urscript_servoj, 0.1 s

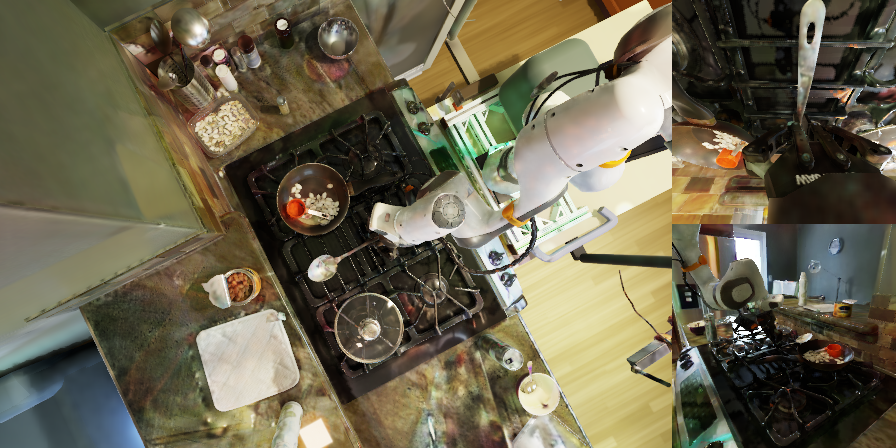R joints 11 -6 -13 -156 -17 173 13, 491 2 79, 37 -2 -93, 0 100 -2, 12. Camera 585 -29 1058, -3 -6 -100, -89 45 0
servoj([0.1842, -0.1116, -0.2268, -2.7283, -0.2925, 3.0240, 0.2271])
rq_move(221)

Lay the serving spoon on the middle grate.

servoj([0.1622, -0.0550, -0.2111, -2.6951, -0.3353, 3.0842, 0.2781])
rq_move(255)
